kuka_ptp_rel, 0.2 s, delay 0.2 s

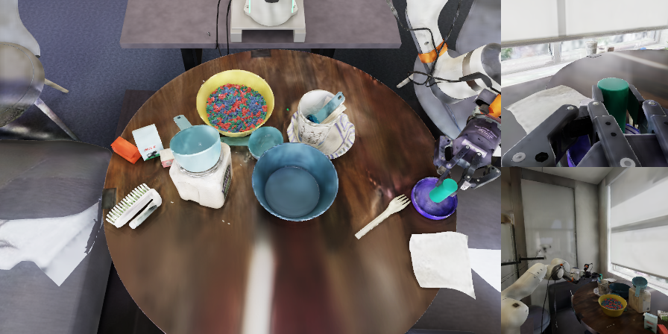R joints 41 59 -3 -59 -92 101 -61, 784 332 73, 77 -64 -3, -64 -77 1, 29. Camera 1109 -60 798, -45 0 -89, -1 100 0

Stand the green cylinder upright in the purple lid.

PTP_REL {A1 -0.01, A2 1.24, A3 0.02, A4 0.64, A5 -0.07, A6 -0.05, A7 0.65}
GRIP(0.0)
